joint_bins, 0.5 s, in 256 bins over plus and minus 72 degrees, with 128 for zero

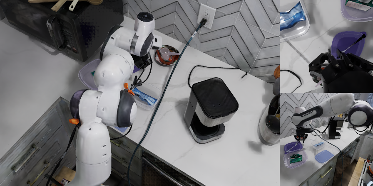R joints 22 32 -12 -83 12 119 29, 702 172 40, 2 8 -100, 39 92 8, 34. Camera -156 -248 1237, 49 24 -84, 44 -90 0

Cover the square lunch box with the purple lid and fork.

128 130 129 127 128 131 128 97
